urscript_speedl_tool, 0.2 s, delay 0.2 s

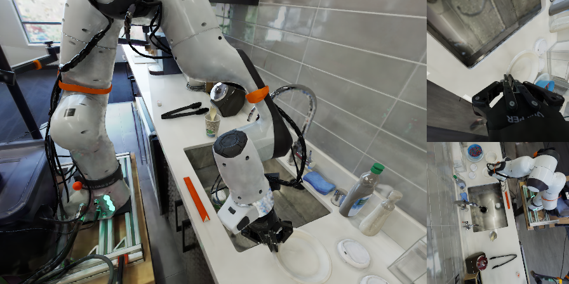R 191 535 299, 43 90 -8, 88 -43 -18, 9. Camera 803, 3 57 82, 100 -6 0

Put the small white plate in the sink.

speedl(in_tool([0.135, -0.009, -0.003, 0.01, -0.10, 0.21]), a=5)
rq_move(255)
